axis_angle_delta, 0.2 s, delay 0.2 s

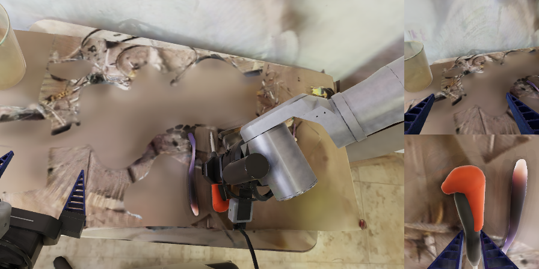R 254 -12 21, 0 0 -100, 0 100 0, 24. L 241 314 203, 92 -27 -28, -29 -96 -2, 103. Camera 137 198 694, 30 -25 -92, -7 -97 24

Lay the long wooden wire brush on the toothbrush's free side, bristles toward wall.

right position: 0.1 -0.1 -0.3; gripper: 4.1
